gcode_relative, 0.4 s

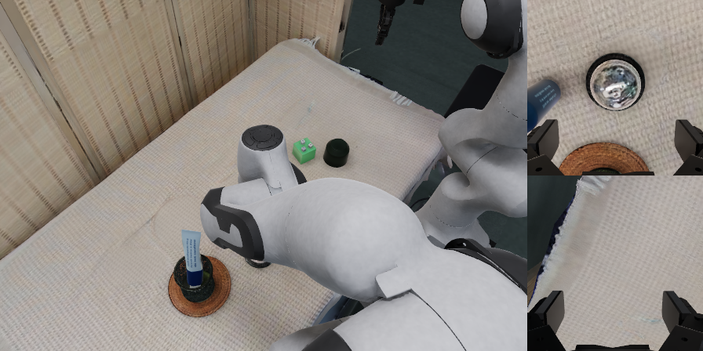R 437 -551 266, 1 1 -100, -48 88 0, 72. L 310 113 155, 1 1 -100, -98 20 -1, 85. Camera 24 422 986, 38 -42 -83, -74 -67 1

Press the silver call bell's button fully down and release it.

M2
